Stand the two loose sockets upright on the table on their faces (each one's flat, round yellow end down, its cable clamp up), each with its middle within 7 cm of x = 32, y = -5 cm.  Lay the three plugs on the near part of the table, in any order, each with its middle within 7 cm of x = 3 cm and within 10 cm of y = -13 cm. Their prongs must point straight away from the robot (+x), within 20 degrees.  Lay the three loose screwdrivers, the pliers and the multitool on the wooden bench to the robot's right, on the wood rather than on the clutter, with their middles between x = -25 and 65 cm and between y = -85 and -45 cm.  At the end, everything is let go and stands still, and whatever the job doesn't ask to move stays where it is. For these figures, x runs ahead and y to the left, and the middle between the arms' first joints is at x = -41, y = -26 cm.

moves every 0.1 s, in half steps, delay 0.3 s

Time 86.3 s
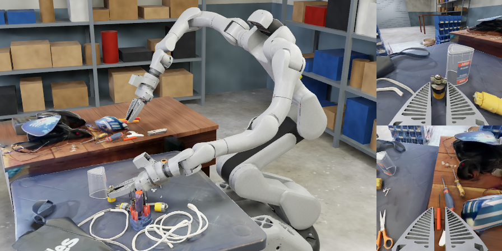C520 R430676742452582468446501584023e513573835 L427708621413547516518500598034e579643633

L502506501500500500524
L502506501500500500514
L502506501
L502506501
L502504501
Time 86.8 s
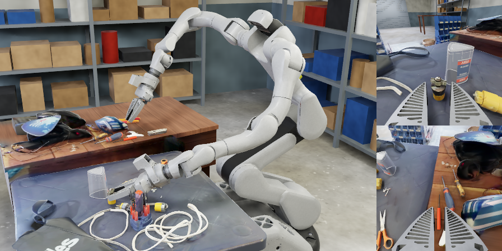C520 R430676742452582468446501584023e513573835 L427710622413547516519500598055e579643633

L502504501
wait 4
L518482496504500495500
L536462494506498489500
L541456493512496479500
L539464497519496471500
L534460493520492467500
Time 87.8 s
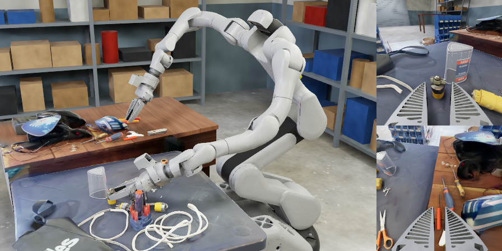C520 R430676742452582468446501584023e513573835 L429708621414549517518498598056e580642632

L532456492518490468500
L535458498518490468500
L537462498518490468500
L539464499516488467500
L544468501514486467500
